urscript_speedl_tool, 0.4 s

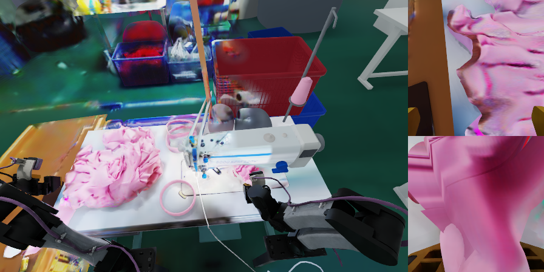R 185 787 350, -11 53 84, 99 -2 14, 28. L -639 670 334, 11 71 69, 99 -3 -12, 89. Camera 907, -2 78 62, 100 3 0

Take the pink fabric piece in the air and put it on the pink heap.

speedl(in_tool([-0.004, -0.024, -0.047, 0.04, -0.05, -0.03]), a=5) # right
rq_move(255) # right
speedl(in_tool([0.018, 0.144, -0.015, -0.23, 0.04, 0.22]), a=5) # left
rq_move(8) # left
